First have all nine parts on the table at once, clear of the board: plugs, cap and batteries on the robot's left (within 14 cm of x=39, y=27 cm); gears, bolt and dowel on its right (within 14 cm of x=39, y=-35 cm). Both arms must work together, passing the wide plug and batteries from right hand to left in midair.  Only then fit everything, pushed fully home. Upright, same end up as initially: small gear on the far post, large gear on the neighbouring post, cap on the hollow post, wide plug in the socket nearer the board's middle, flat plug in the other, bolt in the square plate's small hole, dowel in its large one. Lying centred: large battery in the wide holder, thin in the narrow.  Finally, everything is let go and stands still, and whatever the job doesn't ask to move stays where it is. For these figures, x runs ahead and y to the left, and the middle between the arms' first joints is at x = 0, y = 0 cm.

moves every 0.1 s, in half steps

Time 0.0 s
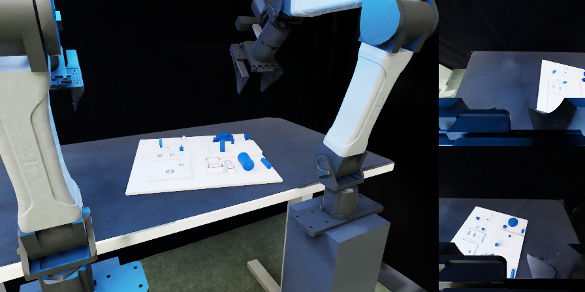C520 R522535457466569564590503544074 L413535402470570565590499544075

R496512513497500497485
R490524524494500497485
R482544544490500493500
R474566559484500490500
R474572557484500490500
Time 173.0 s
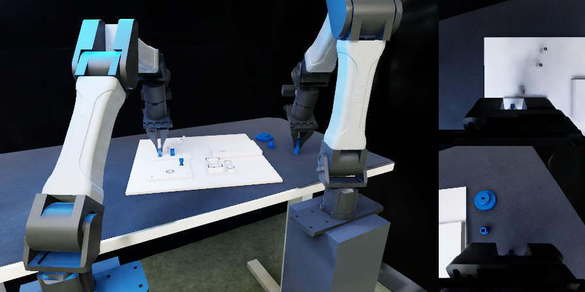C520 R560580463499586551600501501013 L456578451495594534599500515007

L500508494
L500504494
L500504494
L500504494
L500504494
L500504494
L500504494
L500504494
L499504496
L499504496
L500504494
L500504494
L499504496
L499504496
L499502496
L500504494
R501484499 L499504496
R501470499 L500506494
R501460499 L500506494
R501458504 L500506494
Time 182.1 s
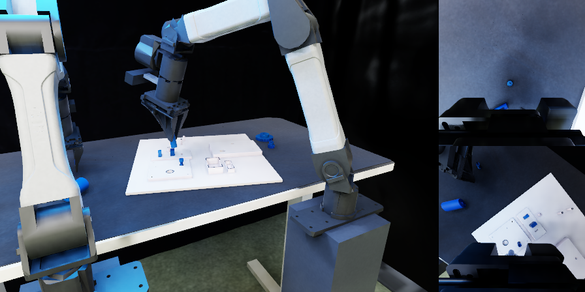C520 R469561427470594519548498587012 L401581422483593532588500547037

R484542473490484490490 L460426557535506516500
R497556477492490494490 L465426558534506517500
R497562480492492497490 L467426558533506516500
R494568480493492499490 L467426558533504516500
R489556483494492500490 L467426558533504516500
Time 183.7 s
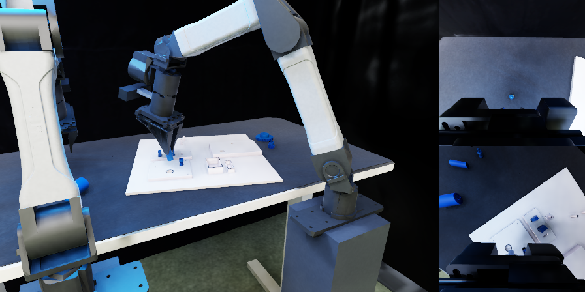C520 R467570425473595516545498589013 L396571431477585547590500544037

R500538486493494496490 L504514490494500497500
R500524489494496497490 L504514490
R499508496 L504514490
R494498500 L504514490
R496498501 L504514490
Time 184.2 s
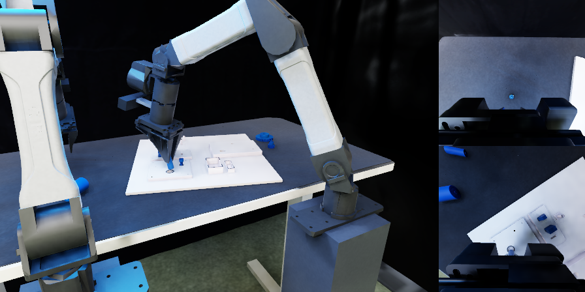C520 R467574423474596513543500590013 L396571431477585547590500544037

L506514492
L504512493
L501508496
L501506499
L500506500
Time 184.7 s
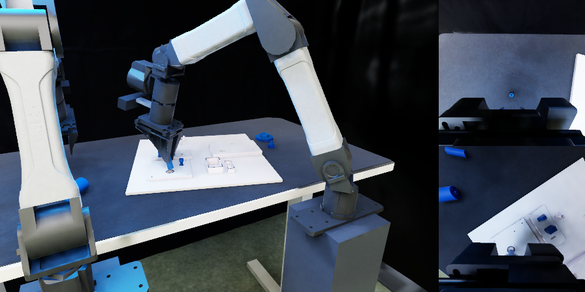C520 R467574423474596513543500590013 L397572430478586546590500544037

L500504500
L500504500
L500504500
L500504500
L500504500
L500504500
L500504500
L500504500
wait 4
R503506500 L496514507
R503514500499500496490 L493526516
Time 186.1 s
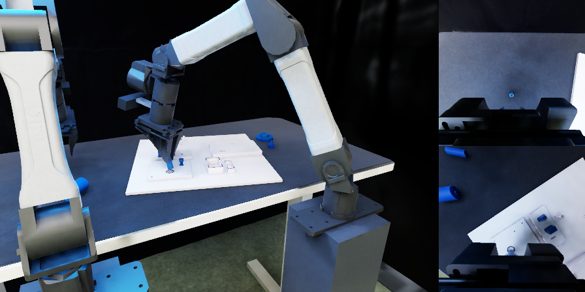C520 R467574423474596513543500590013 L397573429478587545590500544037

R504520499 L489536523
R504522499497500494490 L486532528
R504520499 L483516534510500504500
R503516500499500496490 L479502538513498507500
R503512500 L480490537514498506500
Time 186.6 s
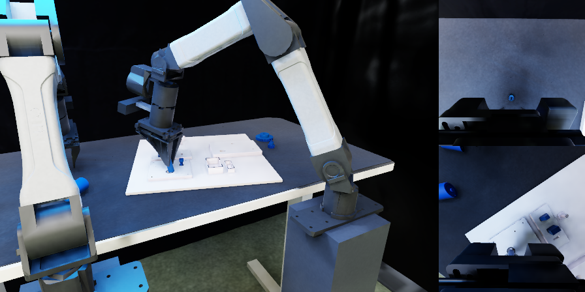C520 R467576423476596512543500590013 L397582430480589541590500544037

R503512500 L482492535513498507500
R503512500 L482492535513498507500
R503512500 L480492537513500507500
R503512500 L479494538513498507500
R503512500 L479492538513498507500
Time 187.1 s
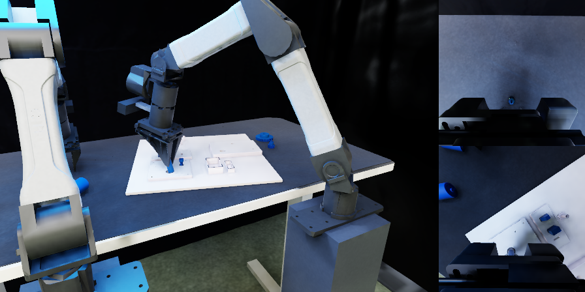C520 R467577423476596511543500590013 L396584430481589540590499544037

R506512500 L479488538513500507500
R506512500 L479486538513498507500
R506510500 L479486538514498506500
R506510500 L479486538514500506500
R504510499 L479486538513500507500
R504510499 L479486538513498507500
R504510499 L479486538513498507500
R504510499 L479488538514498506500
R493508504500500503490 L479486538516498507463
R483506508501500507490 L479486538516498507463
R472502514506500511490 L484488535513500507476
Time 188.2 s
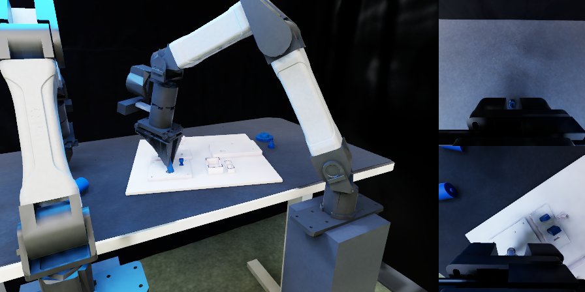C520 R467577423475596512543500590013 L395584432479588542589500545001

R462500518507500516490 L490488527510500504500
R475502511510500521490 L491488523508500503500
R486502506513500530490 L491488523508500503500
R496508501516500535490 L493488518507500504500
R506512497514500534490 L496488516506500503500
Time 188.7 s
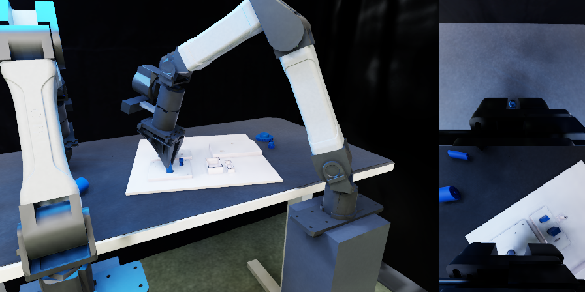C520 R467578423465592516543500590013 L394584434479587544590500545000

R503512497510500524490 L497490511
R510516496506500514490 L499490507
R516516493503502508490 L501492501
R518520490503500506490 L503494497
R518522490 L504496496
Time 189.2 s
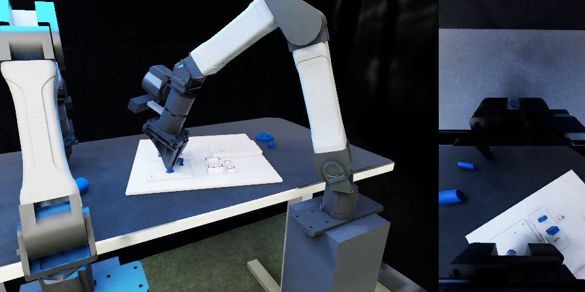C520 R467579423457588520542500591013 L393583436478586546590500545000

R521522490 L503498494
R517518492 L503498494
R511514494499500499490 L503498494
R507510496500500500490 L503496494
R504506499500502503490 L503498494
R504506499 L503498494
R506506497 L503498494
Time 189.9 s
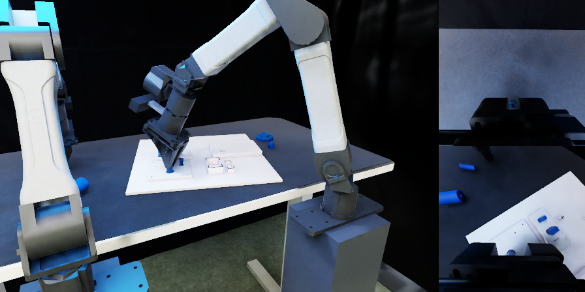C520 R467579423456587521542500591013 L393583435478586546590500545000

R506506497 L503498494
R506506497 L501498496
R506506497 L500496497
R506506497 L501496499
R506506497 L500496500
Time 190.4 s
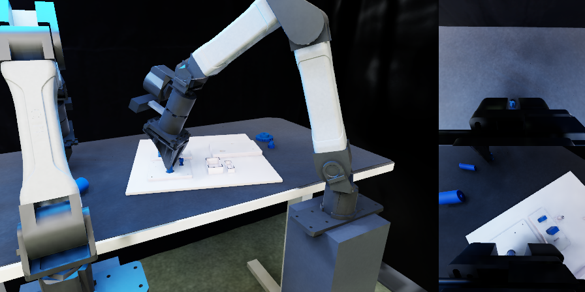C520 R467579423456587521542500591013 L393584435478587545590500545000

R506506497 L499496501
R506506497 L499496501
R506506497 L499496501
R506506497 L499496501
R506506497 L499496501
R506506497 L499496501
R506506497 L500496500
R506506497 L499496501
R506506497 L501496501
R506506497 L500496500
R506506497 L499496501
R506506497 L499496501
R506504497 L500496500
R506506497 L500496500
R506506497
R506506497
R506506497
R506506497
R501496499 L500498500501500501537
R499486501501500504490 L500498500501500501537
R499486501501500504515 L500502500500500500530
R499488501501500504515 L500504500500500500508
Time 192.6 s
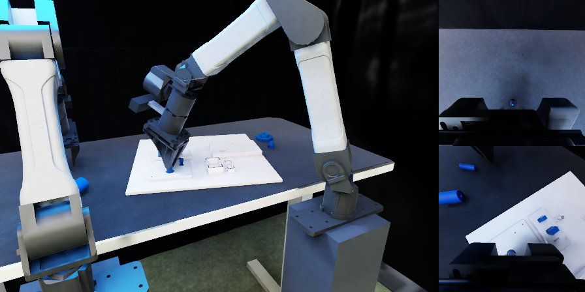C520 R467579423456587521542500591021 L393583435478586545589499545039

R499488501501500504514 L500506500
R499488501 L500506500
R499488501 L500506500
R499488501 L500506500
R499488501 L500506500
R497488500 L504494493
R497488500 L507484487
R497488500 L509472480
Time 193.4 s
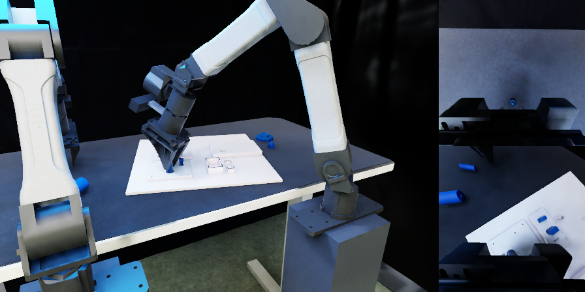C520 R467579423456587521542500591026 L394582434478586546589499545038

R497488500 L510462479
R497490500 L511462477
R499490499 L514472475
R499490499 L516486470493500496500
R500492500 L516500470490500496500
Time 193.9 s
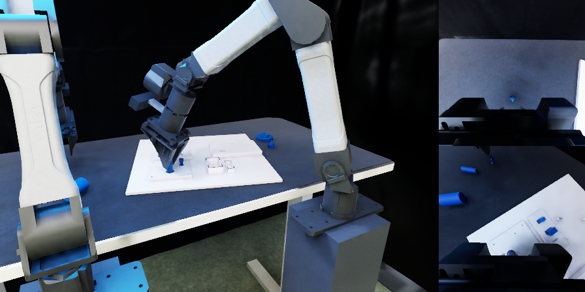C520 R467577423454586521542500591026 L394574434476584549589500545038

L516502470489500494500
R503502497 L514500472490500496500
R503504497 L513494470490500496500
R503504497 L513488473493500496500
L511492475493500496500
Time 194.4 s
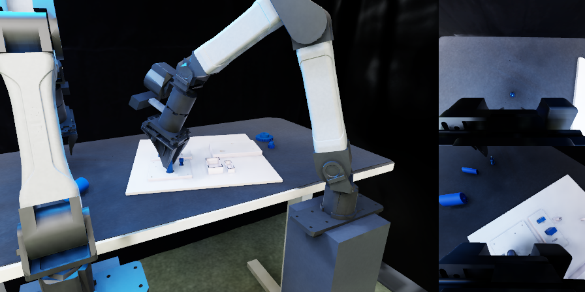C520 R467577423454586521542500591026 L395572432477585548589500545038

L511498480493500496500
L511504480493500496500
L510506482493500496500
L510506482493500496500
L510506482493500496500
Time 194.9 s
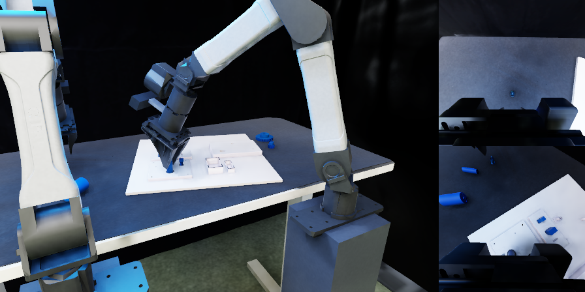C520 R467577423454586521542500591026 L395572431477585547589500545038

L510506484494500497500
L507502490
L503500494
hold
hold
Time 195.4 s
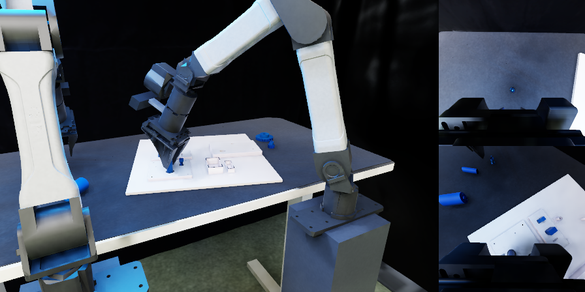C520 R467577423454586521542500591026 L396572429478586545589499545038

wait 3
R503476500 L496500510
R506452497 L493498516
R510424496 L490498518
R513402496 L487498524
R510390499 L486498528
R511416497 L486504525
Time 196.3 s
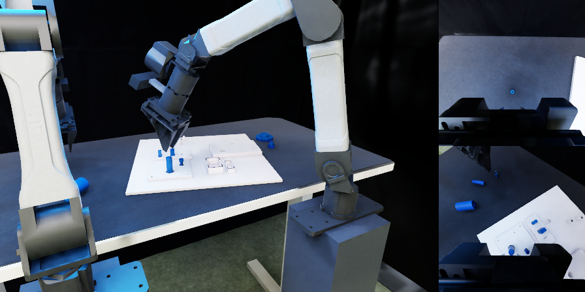C520 R467563423451584522542500591026 L395570431477585547589499545038

R535458516497508494530 L490514518
R561492535496518490530 L493524513
R579508554494526489518 L494526511
R568510545496522490500 L494526511
R568514543496520490500 L493526513
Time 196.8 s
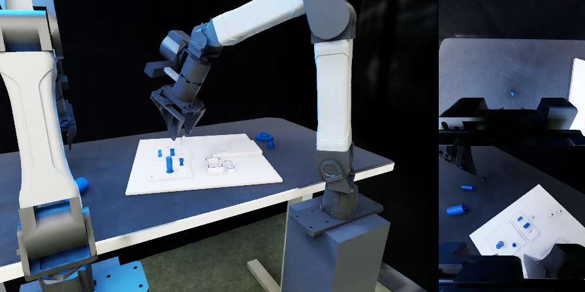C520 R475560431454585527551501586057 L395569432477585547589499545038

R566514541496520493500 L494524508
R576514554496524493500 L497516506
R564510547497522494500 L499506501
R559508548499520496500 L499498504
R559510548499520496500 L497496503
